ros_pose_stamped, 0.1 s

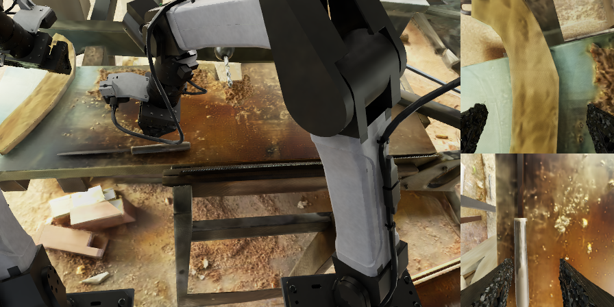R 327 97 57, 2 35 -94, 100 0 2, 45. L 507 332 60, 40 -10 -91, -25 -97 0, 94. Camera -84 1 549, 57 -9 -82, -8 -100 5
right_pose: {position: {x: 0.3274, y: 0.0965, z: 0.0568}, orientation: {x: -0.696, y: -0.696, z: -0.133, w: 0.118}}
right_gripper: {position: 0.0450}
left_pose: {position: {x: 0.5072, y: 0.3317, z: 0.0597}, orientation: {x: 0.970, y: -0.121, z: 0.211, w: 0.027}}
left_gripper: {position: 0.0940}

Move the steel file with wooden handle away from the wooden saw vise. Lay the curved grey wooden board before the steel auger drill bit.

right_pose: {position: {x: 0.3215, y: 0.1034, z: 0.0567}, orientation: {x: -0.686, y: -0.704, z: -0.125, w: 0.137}}
right_gripper: {position: 0.0440}
left_pose: {position: {x: 0.5070, y: 0.3317, z: 0.0596}, orientation: {x: 0.970, y: -0.121, z: 0.210, w: 0.026}}
